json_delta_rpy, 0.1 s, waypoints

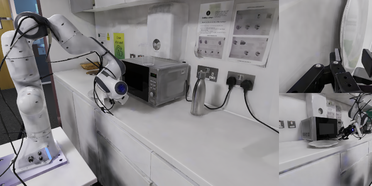R 451 72 49, 24 86 -44, 13 43 90, 36. Camera -81 -937 483, 58 74 -35, 78 -62 0

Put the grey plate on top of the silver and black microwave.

{"arm": {"position": {"x": 3.7, "y": 30.7, "z": -20.8}, "rotation": {"roll": -0.3, "pitch": -0.5, "yaw": 1.4}, "grip": 0.40}}
